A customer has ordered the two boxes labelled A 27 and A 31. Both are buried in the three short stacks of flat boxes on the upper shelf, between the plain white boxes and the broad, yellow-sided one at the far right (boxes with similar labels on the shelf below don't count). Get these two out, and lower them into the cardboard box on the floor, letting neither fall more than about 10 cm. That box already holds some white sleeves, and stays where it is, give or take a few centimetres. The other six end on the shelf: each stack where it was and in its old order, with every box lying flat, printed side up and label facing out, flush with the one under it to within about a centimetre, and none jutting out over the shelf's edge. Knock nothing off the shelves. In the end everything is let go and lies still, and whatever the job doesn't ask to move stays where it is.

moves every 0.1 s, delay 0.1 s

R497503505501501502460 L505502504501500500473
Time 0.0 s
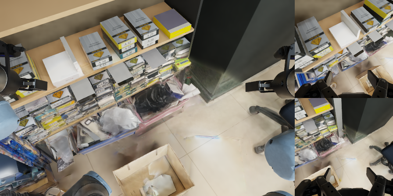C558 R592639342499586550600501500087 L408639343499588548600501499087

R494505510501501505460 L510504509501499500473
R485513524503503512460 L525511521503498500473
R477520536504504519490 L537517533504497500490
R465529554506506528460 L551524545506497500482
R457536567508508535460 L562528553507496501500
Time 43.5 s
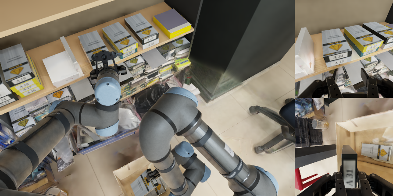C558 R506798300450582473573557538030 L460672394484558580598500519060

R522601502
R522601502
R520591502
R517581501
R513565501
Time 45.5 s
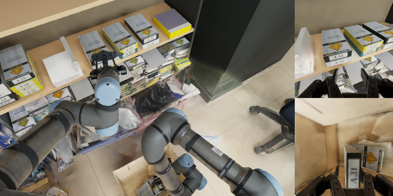C558 R514843301449582473573557538064 L460672394484558580598500519060

R506506503500500500514
R509509504500500500509
R514507507500500500506
R517504509
R515493508
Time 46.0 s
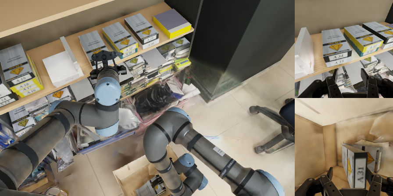C558 R518845303449582473573557538079 L460672394484558580598500519060

R511482506
R499461502
R488445498
R478429494
R471418491
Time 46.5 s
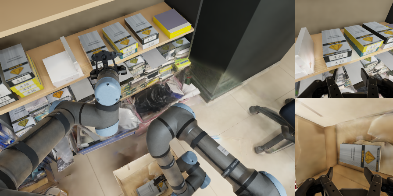C558 R517833303449582473573558538079 L460672394484558580598500519060

R471421490
R473426490
R479442492
R484456494
R490471496
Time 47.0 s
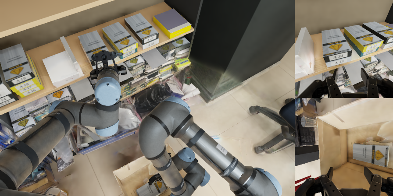C558 R510814301449582473573558538079 L460672394484558580598500519060

R494483498
R496490499
R498495500
R498497500
R499498500
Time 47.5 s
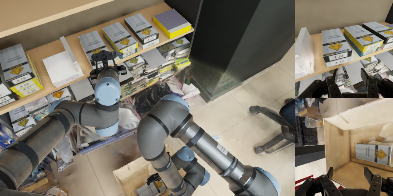C558 R509810300449582473572558538079 L460672394484558580598500519060

hold
hold
hold
hold
hold
